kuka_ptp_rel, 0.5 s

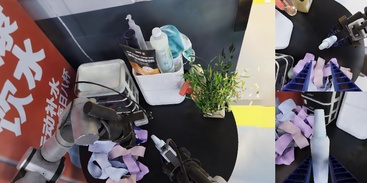R joints -5 -46 33 -116 -42 25 -103, 366 -78 125, 60 64 -48, 75 -67 3, 38. L joints -59 28 -28 -106 60 102 95, 382 -8 267, 14 -39 -91, -94 -33 0, 45. Camera 158 -219 1063, 44 26 -86, 11 -96 -24

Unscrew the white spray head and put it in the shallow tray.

R: PTP_REL {A1 7.48, A2 10.81, A3 3.37, A4 10.10, A5 5.45, A6 -25.99, A7 -5.07}
R: GRIP(0.0)
L: PTP_REL {A1 -11.95, A2 -1.89, A3 -11.09, A4 12.36, A5 7.68, A6 -1.75, A7 9.70}
L: GRIP(43.5)
